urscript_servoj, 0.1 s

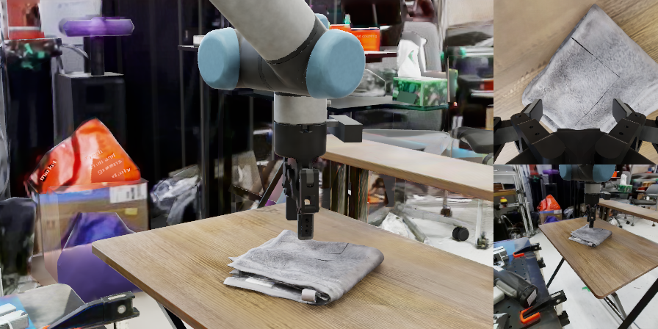R joints -172 -50 90 -131 -90 31, 646 231 62, 0 0 -100, -38 -93 0, 85. Camera 126 -538 362, 48 85 -22, 87 -49 0
servoj([-2.9937, -0.8659, 1.5756, -2.2810, -1.5735, 0.5375])
rq_move(0)

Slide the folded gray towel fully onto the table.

servoj([-3.0041, -1.0655, 1.6518, -2.1585, -1.5732, 0.5276])
